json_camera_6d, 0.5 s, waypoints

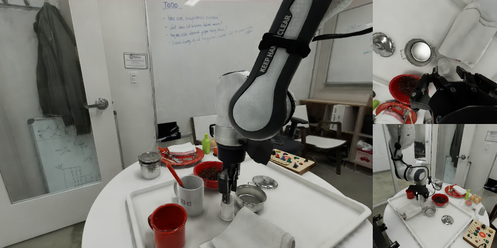R 127 207 488, 4 97 23, -53 21 -82, 57. Camera 415, -3 -97 -25
{"arm": {"position": [0.127, 0.207, 0.488], "rotation": [0.849, 0.092, -0.520, -0.527, 0.215, -0.823], "gripper": 0.057}}

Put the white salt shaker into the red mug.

{"arm": {"position": [0.125, 0.226, 0.498], "rotation": [0.851, 0.113, -0.514, -0.525, 0.227, -0.820], "gripper": 0.058}}
